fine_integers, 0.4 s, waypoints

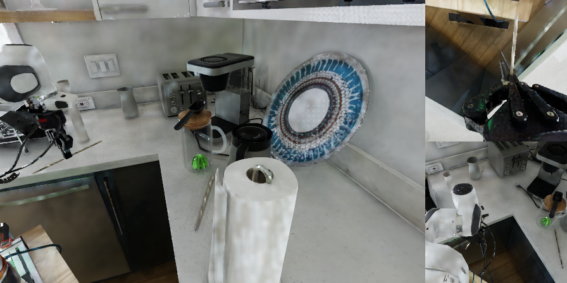R 295 217 105, 1 0 -100, -12 99 0, 4. Camera 145 -569 514, 65 56 -51, 64 -76 -2
29521,21744,10538,-1874,31300,-63,392

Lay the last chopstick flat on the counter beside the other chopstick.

34171,5150,11053,-3898,31092,-225,23
